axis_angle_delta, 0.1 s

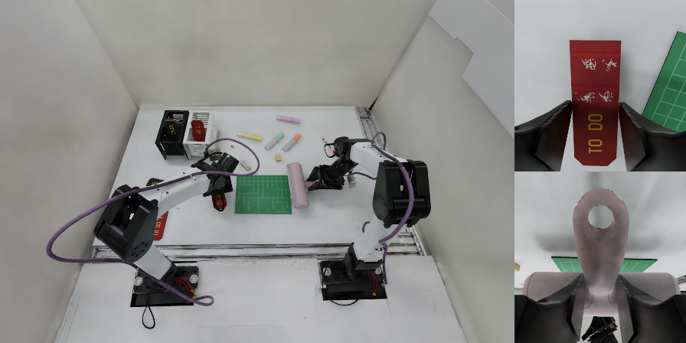R 307 -213 56, -2 34 -94, -100 -3 1, 29. L 302 150 60, 50 18 -85, 22 -97 -8, 49. Camera -110 19 852, 52 -3 -85, -4 -100 0

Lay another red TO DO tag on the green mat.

right position: 0.0 0.0 0.0; rotation: 0.19 -0.97 0.13 0.1; gripper: 0.0
left position: 0.5 -3.6 1.1; rotation: -0.17 -0.13 -0.98 17.4; gripper: 3.8
